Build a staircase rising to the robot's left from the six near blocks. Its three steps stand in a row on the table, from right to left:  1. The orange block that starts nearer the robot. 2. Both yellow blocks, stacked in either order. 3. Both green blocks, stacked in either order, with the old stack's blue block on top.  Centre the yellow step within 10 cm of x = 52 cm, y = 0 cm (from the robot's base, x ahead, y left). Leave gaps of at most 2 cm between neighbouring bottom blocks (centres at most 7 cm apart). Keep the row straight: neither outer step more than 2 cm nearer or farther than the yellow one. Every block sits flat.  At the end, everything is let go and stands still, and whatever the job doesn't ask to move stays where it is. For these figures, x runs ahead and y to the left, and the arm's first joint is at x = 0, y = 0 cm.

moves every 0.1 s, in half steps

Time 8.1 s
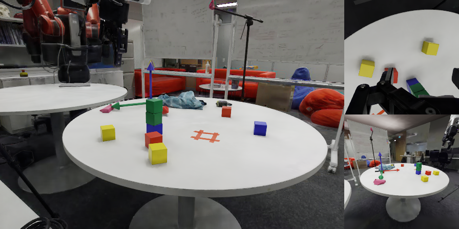C516 R458507409481597518443475578089e381412322

R493512513498488498500
R486526526496478497500
R478550548495458493500
R474570566494442491500
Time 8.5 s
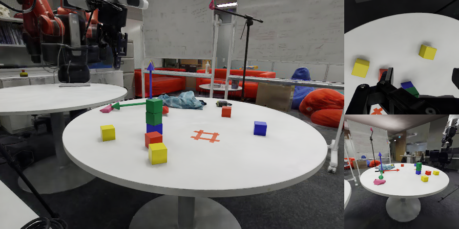C516 R455510412480597515434476571089e383412325

R471590582493428486500
R469602590491420484500
R472610592494414480500
R474610593496412481500
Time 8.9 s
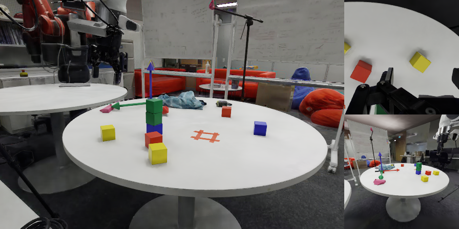C516 R447525425483599504410483540089e389412336

R479612590498412481500
R480612586498412481500
R483616582500412482500
R484618578504412482500
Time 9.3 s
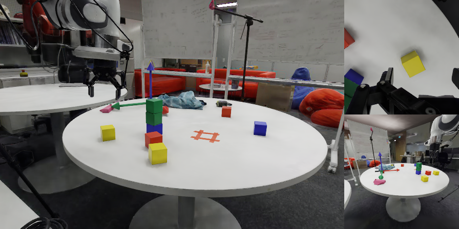C516 R442542436492600498400492498089e394415350

R489614569505418485500
R494610558505426485500
R501594543504446489500
R503582533504464493500
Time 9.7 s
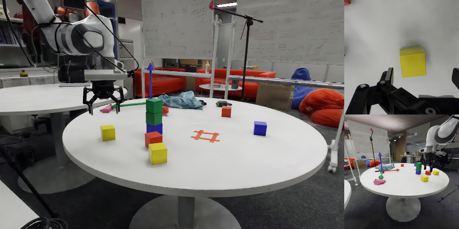C516 R439558444498600499406498465089e397419362

R507560524503478496500
R508542518503488496500
R509522514503492496500
R508508512502494498500
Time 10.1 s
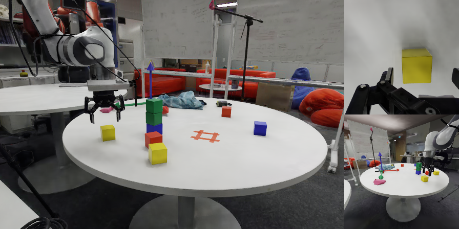C516 R439566445499600499408499460089e400422368

R508498512
R506496511
R506496509
R505498507
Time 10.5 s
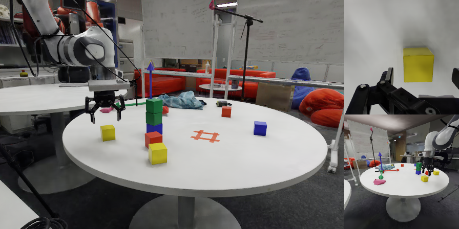C516 R439566446499600499409499459089e400423368

R505498505
R505500503
R504500501
R504502501
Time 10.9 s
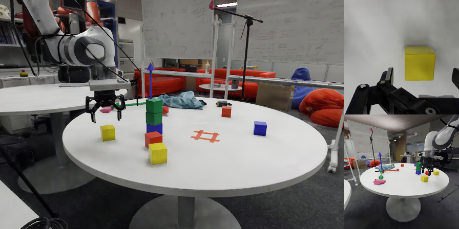C516 R440565446500600500409500458089e400423368

hold
hold
hold
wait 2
R498524502500498498500
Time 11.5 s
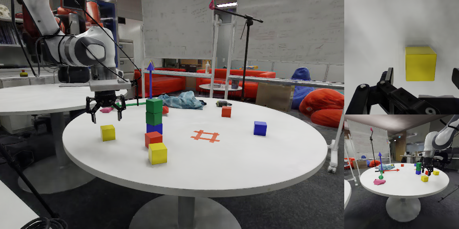C516 R440566446500600500409500457089e400423369

R495550505500494498500
R493566505
R491572502
R496556501498498502460
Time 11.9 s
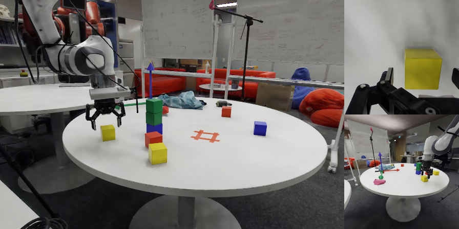C516 R439574447500600500410500456087e402426373

R500536502498498502460
R503514505500498500460
R503502505500500500460
R502496502502500500460
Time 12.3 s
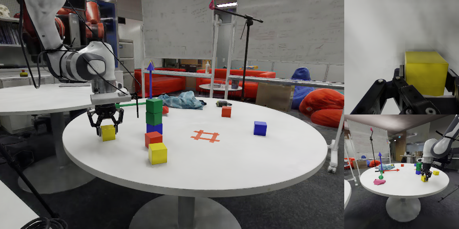C516 R439577447500600500411500455054e403428376

R500496500500500500460
R505470497500494500460
R509444494500488500460
R548434477500464500460
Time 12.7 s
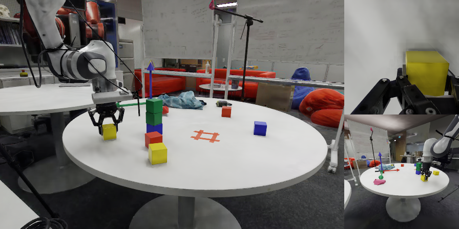C516 R441575448501600501413501451050e404428375

R580430458498444502490
R607450441498434502490
R618472435496430501490
R595496444496448501490
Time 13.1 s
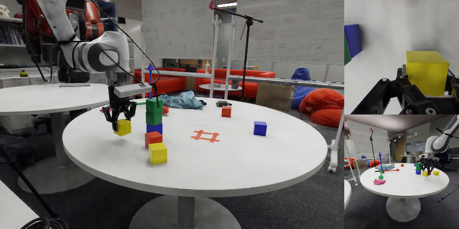C516 R457569441502600502432503427050e408426369

R570512458495464503490
R536522477495480503490
R514528491495490503490
R500520500495494503490
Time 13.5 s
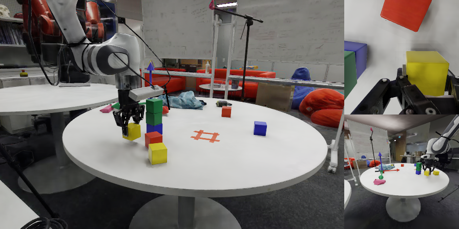C516 R465572436501600501441501420050e412427369

R495512505
R497504505
hold
hold
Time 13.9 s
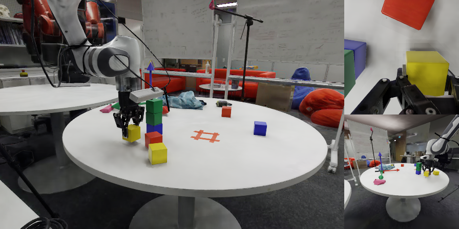C516 R465573437501600501442501419050e413428370

hold
hold
R496498497
R496498497
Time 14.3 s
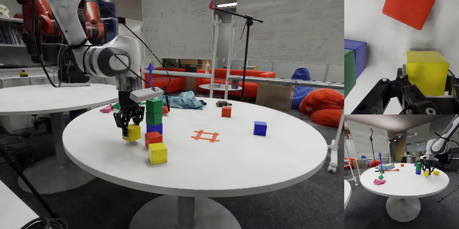C516 R465573437501600500442501419050e413428370

hold
hold
hold
hold
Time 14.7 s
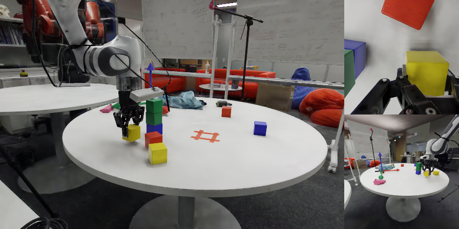C516 R465573437500600500442500419050e413428370

hold
R502510502
R503520507
R503528507
R505532507
R505530507
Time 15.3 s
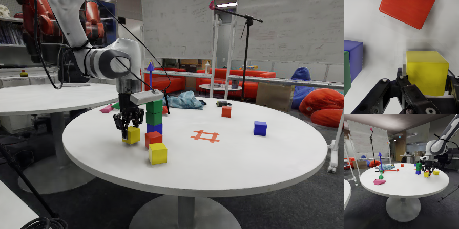C516 R464576437499600498442498419050e414430371

R507524508
R507516508
R509510508
R507506508505502497539
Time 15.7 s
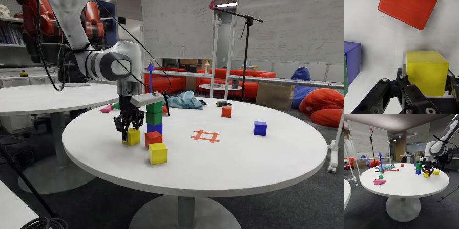C516 R464577437499600498442498419050e415431372

R507502508505502497539
R507480508505502497539
R507458506505502497531
R505420503505502497523
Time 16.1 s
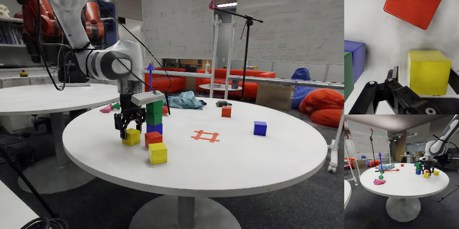C516 R465575438500600499442499419079e414430371

R500386498502502498514
R497352493502502500506
R494334491
R505332503502506500500
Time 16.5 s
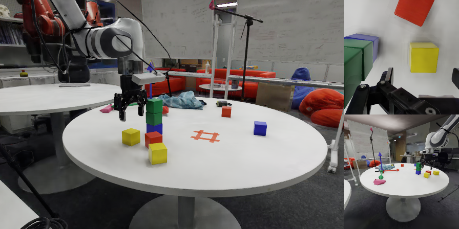C516 R466556440500600499442499418089e408423364

R519340518502512500500
R547376549502516500500
R570412574502518500500
R584462587502518502500
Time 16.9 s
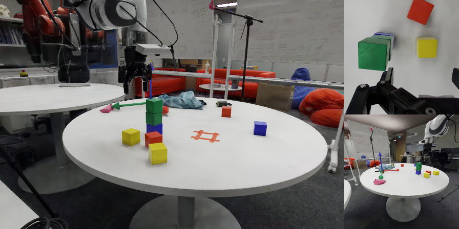C516 R472535446501600500439501421089e405421360

R590502595500518502500
R580536584499516504500
R568554574499512504500
R549554551500508502500
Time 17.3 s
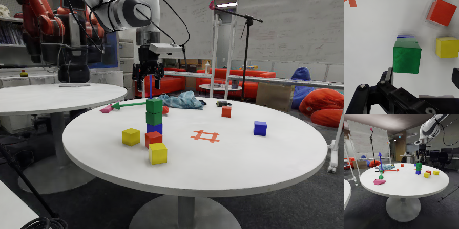C516 R482537456501600500435501424089e412427368

R531544535500508502500
R518526520500506502500
R512512513500506500500
R509504508502506500500
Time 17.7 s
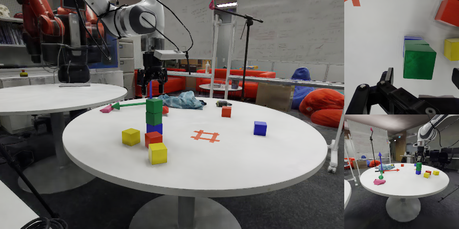C516 R485541459500600500435500424089e415431372

R505502505502506500500
R504504503500506500500
R504506501500506502500
R504506501
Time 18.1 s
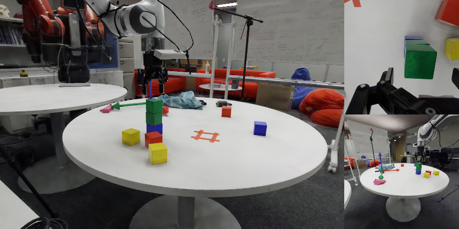C516 R485540459501600500434500425089e415431372

R504506503
R502504502
hold
hold
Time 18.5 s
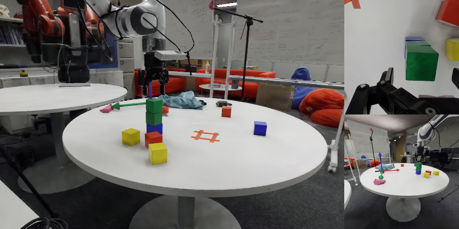C516 R485541460500600499433500426089e416432373

hold
hold
hold
hold
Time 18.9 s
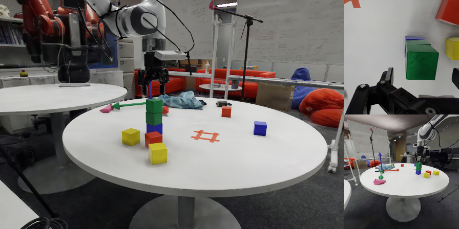C516 R485541460500600500433499426089e416432373

hold
R498522498500502500500
R499546496
R499562496500504498500
R498570498
R500556502503504496460
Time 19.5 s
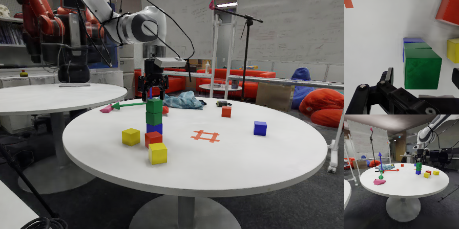C516 R485548459498600498432497427087e417434375

R502536502505502497460
R501518504505502497460
R501506504505500495460
R503502505505500495460
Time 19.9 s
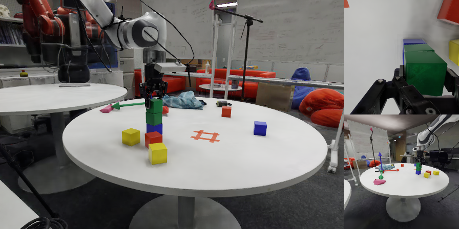C516 R485552459498600498432497427054e418435376

R502502502505500495460
R496476501505500495460
R488450499503498496460
R441444490502496498460
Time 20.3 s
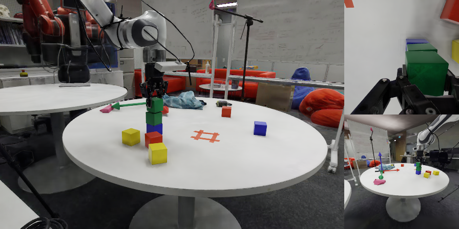C516 R485550460500600500432500427050e417434375

R396444480500492498490
R350472466498490500490
R326500455498488500490
R334544443500486498490
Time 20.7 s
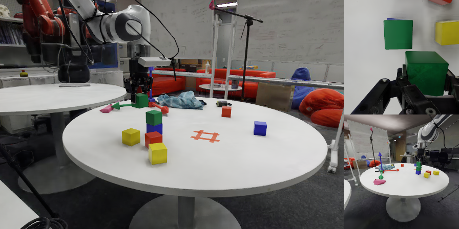C516 R467547459498600500435499424050e410428371

R351578432501486496490
R401602428501488496490
R441612430501490496490
R481596443501492496490
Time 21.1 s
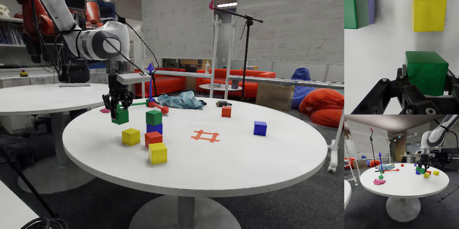C516 R451563450498600500439499421050e406425370

R504580460501492496490
R515556477501492496490
R521540486501492496490
R518522494501492496490
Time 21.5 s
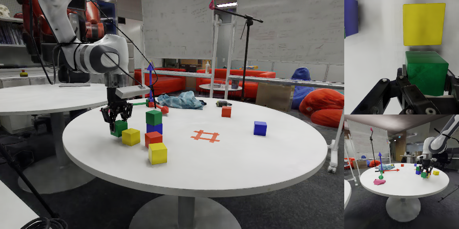C516 R451572446498600500439499421050e409428372

R513508499501492496490
R510500500501492496490
R508498502501492496490
R508498502501494496490
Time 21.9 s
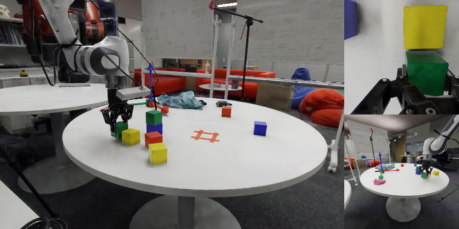C516 R452573446499600500439499420050e409428372

R508498502501494496490
R506498501501494496490
R504498499
hold
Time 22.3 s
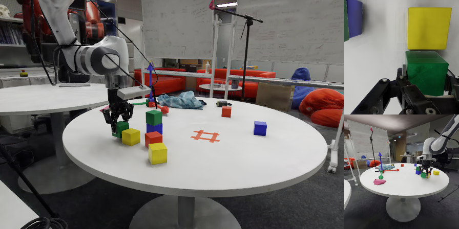C516 R452573446500600500442500419050e409428372

hold
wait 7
R502508502
R503518505
R503526505
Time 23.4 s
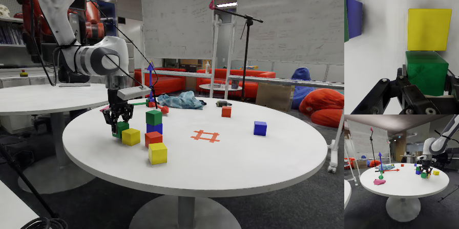C516 R453573446501600500442501419050e410428373

R503532505
R503532505
R503530505
R505522507
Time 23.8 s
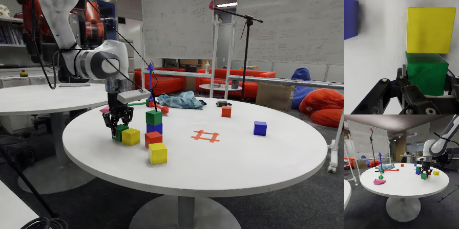C516 R452576446500600500442500419050e410430374

R505514507
R505510507500502500539
R505506507500502500539
R505484507500502502539
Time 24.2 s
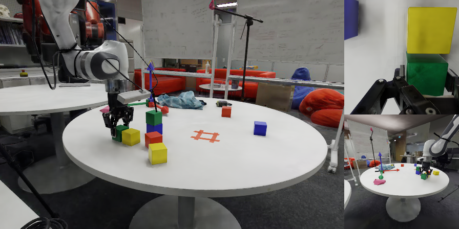C516 R452576446501600500442501419061e410430374

R505460507500502502531
R511420508498504502523
R511386506498506502514
R532362513497508504506
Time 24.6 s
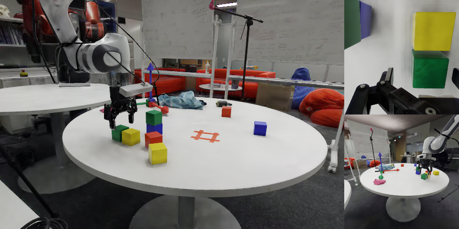C516 R455568448502600501441502419089e409427371

R552352517497510504500
R584376530497512505500
R606406541497514505500
R613454546496512507500
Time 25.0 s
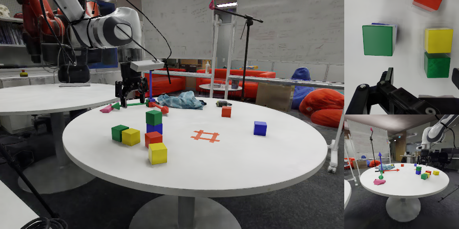C516 R469548451504600502437504422089e408424366

R612492552496510507500
R589528552496506509500
R569546549496504509500
R541548539496502509500
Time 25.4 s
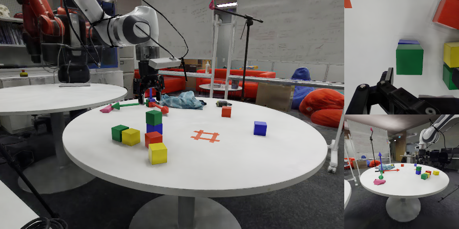C516 R483549456504600501435504424089e415430371

R522542531498500510500
R506526522498500510500
R499512516498500508500
R493502513498500508500
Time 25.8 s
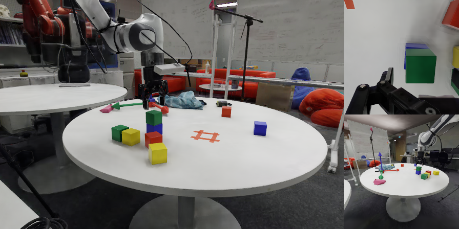C516 R486553458504600501435503424089e418434374

R492500511498500508500
R490500508498500508500
R488502508498500508500
R490502508498500508500
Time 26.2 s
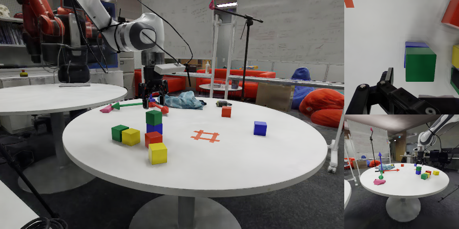C516 R485553458502600500435501424089e418434375

R494504507
R496504507
R497502505
hold
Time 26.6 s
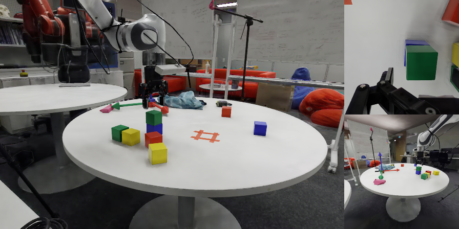C516 R485554459500600500435500424089e419435375

hold
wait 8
R499522496500498498500
R499546496500496498500
R499562496
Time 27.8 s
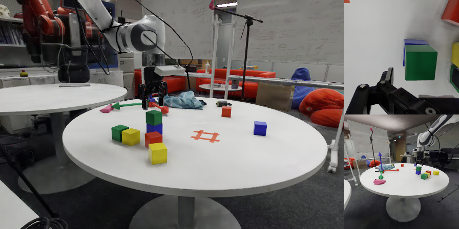C516 R484555459499600499435499424089e419436376

R502572498500494498500
R504560503503496496460
R507544506503496496460
R507526506503496495460
